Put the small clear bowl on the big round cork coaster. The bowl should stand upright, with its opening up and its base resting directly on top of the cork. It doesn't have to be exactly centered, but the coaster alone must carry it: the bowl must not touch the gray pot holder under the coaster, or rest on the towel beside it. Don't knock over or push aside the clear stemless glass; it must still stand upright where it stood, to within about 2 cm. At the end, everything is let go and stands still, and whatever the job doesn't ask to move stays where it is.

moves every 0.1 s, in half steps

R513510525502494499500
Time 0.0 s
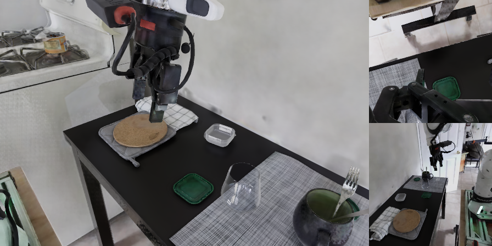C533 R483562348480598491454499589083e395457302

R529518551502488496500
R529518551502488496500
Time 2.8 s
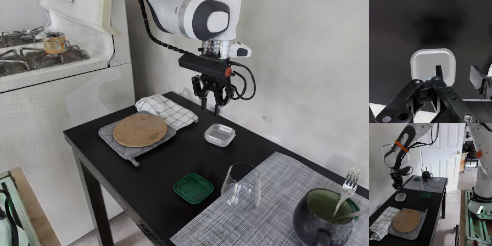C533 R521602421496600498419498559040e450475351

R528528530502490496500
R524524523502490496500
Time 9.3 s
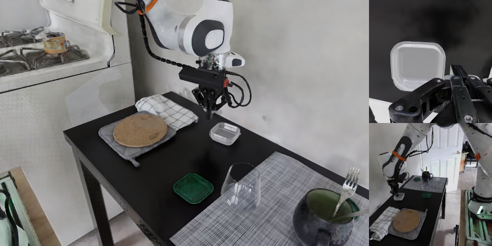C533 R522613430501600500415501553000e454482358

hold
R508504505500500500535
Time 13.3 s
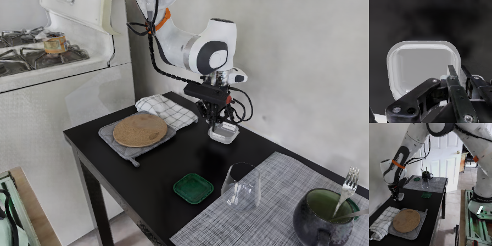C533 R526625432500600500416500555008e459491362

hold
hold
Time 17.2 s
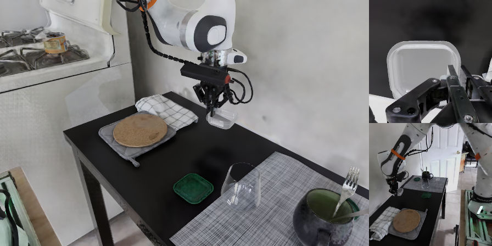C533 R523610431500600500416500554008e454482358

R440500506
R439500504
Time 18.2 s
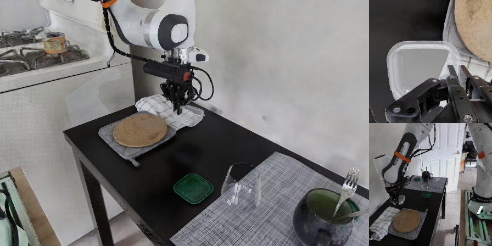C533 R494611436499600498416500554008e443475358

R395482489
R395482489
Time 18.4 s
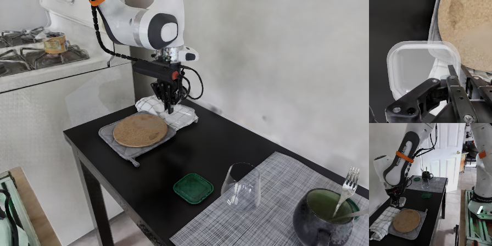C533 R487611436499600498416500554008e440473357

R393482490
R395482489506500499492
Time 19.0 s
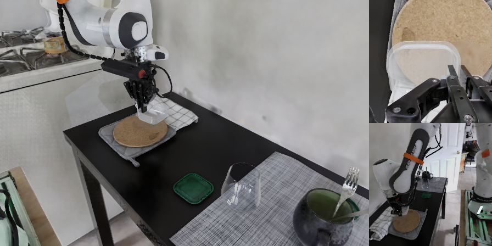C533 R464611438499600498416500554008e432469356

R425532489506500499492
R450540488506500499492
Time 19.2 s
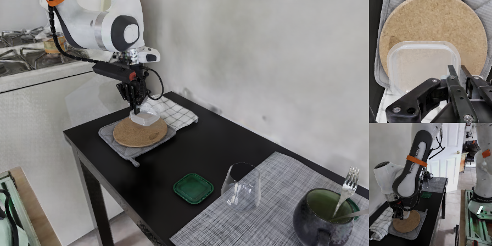C533 R459613437499600498416501554008e431469357

R470542490
R486534492
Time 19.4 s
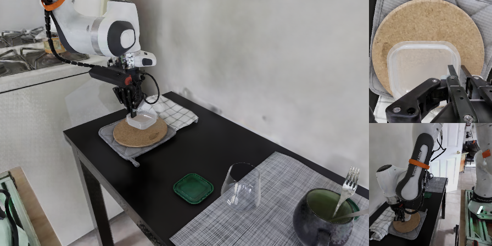C533 R457616437499600498416501554008e431470358

R495524496
R496514498
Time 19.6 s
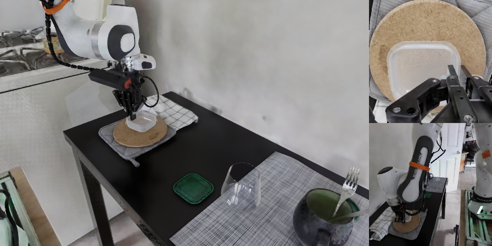C533 R456618437499600498416500554008e431471359

R499506498
hold
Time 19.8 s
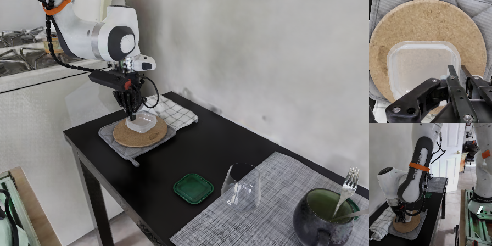C533 R456619437499600498416500554008e431471359

hold
R499500498504500500525
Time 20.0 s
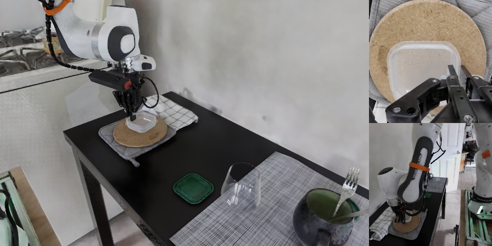C533 R456619437499600498416500554008e431471359

R499500498504500500525
R498500497504500500525
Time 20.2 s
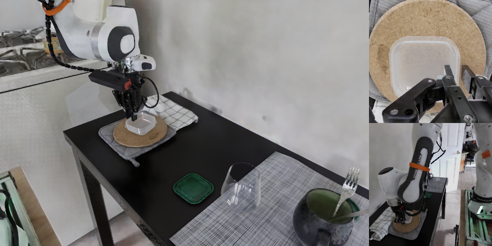C533 R456619437500600499416500554021e431471359

R499500494502500499516
R499500494502502499508
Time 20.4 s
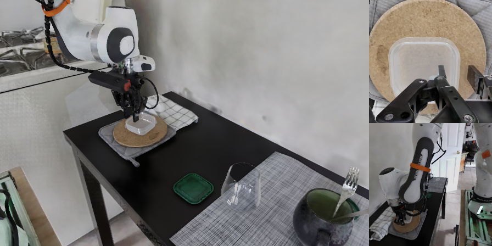C533 R456619437500600500416500554034e431471359

R500498496
R501496497
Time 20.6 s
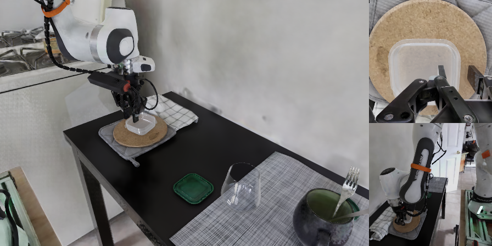C533 R456619436500600500416500554034e431471359

R501494497
R499494498
R499494498
R497494499
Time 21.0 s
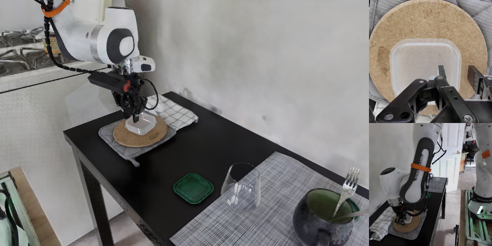C533 R456619436500600500416500555034e431471359

R497496499
R497480499500498500508
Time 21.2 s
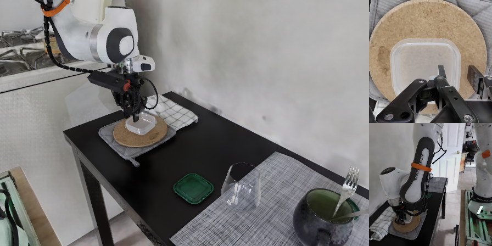C533 R456619436500600501416500555034e431470358

R497464499498498501508
R499430498498500501527
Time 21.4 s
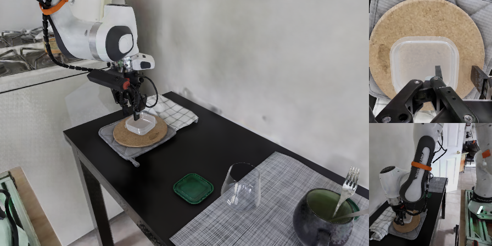C533 R456616437501600501416500554043e430469357

R499402494498500501521
R498382492497500502539
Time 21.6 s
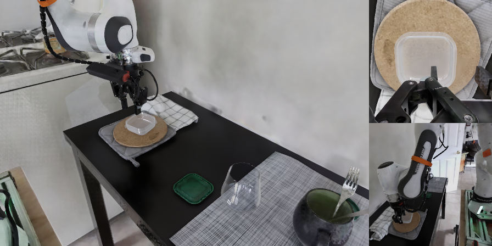C533 R457610437502600501416501554057e429467353

R495372491498500504531
R490408492498500504522
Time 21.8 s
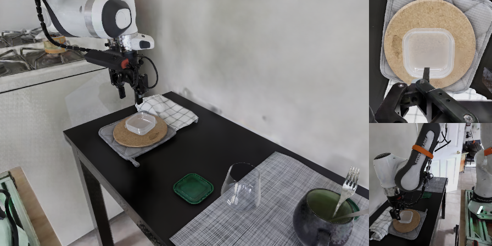C533 R458601437503600501416502555074e426463348

R489446493499498506514
R488482491497498507505
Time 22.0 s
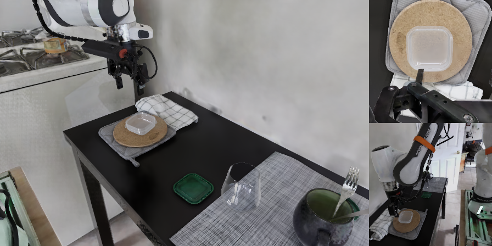C533 R458595437503600501417502555084e424462345

R487504494498498508500
R489508497498498508500
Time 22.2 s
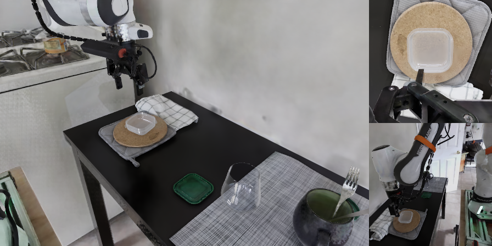C533 R457596436503600501417502555083e424461344

R490506499498498508500
R492504502499498506500
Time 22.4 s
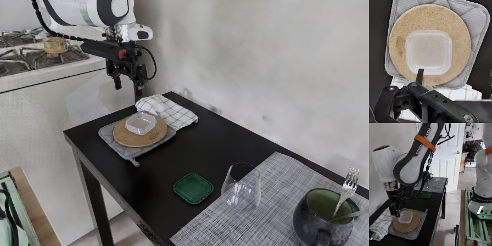C533 R456596436501600501416501555083e424461344

R496502505
R499502506
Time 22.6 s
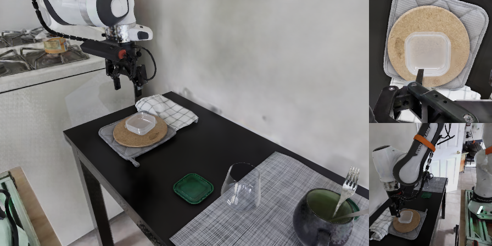C533 R456596436500600501416500554083e424461344

R501502506
R501502506
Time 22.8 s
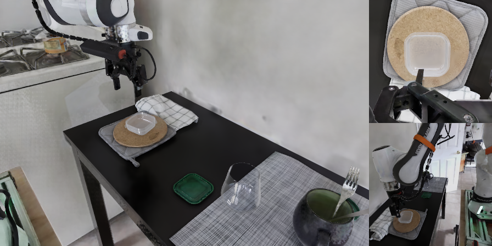C533 R456596436500600500416500554083e424461344

R501502506
R501502506
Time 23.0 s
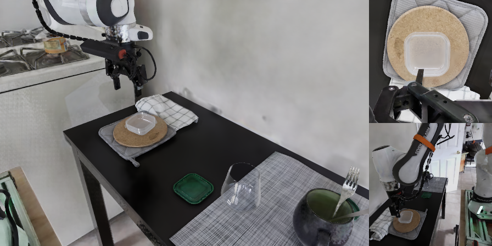C533 R456596436500600500416500554083e424461344

R503502505
R502502503
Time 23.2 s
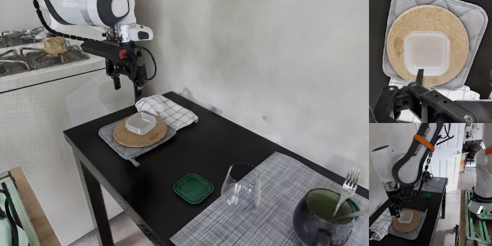C533 R456596436500600500416500554083e424462345

hold
hold
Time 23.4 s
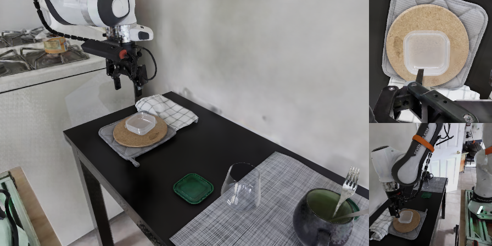C533 R456596436500600500416500554083e424462345

hold
hold
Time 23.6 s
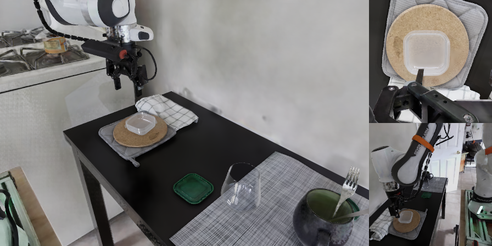C533 R456596436500600500416500554083e424462345

hold
hold
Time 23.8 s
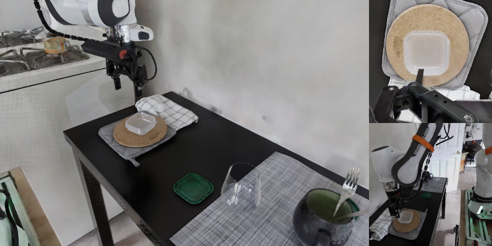C533 R456596436500600500416500554083e424462345

hold
hold
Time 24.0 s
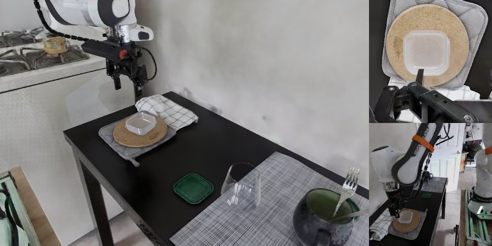C533 R456596436500600500416500554083e424462345

hold
hold
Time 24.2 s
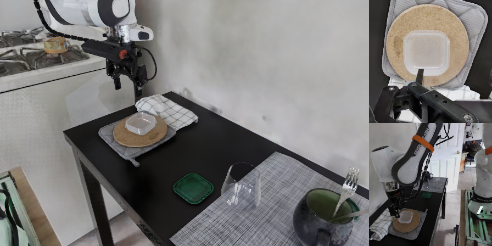C533 R456596436500600500416500554083e424462345

hold
hold
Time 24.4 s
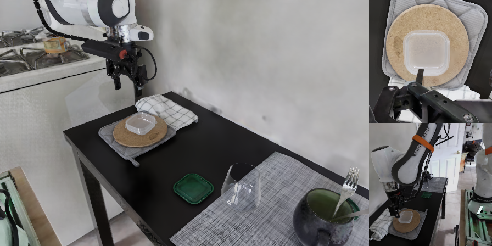C533 R456596436500600500416500554083e424462345

hold
hold
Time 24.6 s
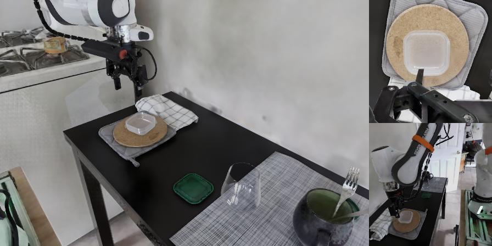C533 R456596436500600500416500554083e424462345

done
